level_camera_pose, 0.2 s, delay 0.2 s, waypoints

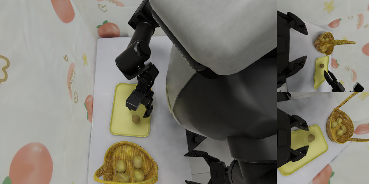R -6 720 133, -18 89 -41, -88 4 48, 70. L 193 692 -111, -81 58 4, 4 -1 100, 92. Camera 808, 0 95 32, 100 0 0
R499680283482589459412504548070 L548673222419558504504499600092

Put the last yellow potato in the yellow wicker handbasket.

R499680285482590459413504549071
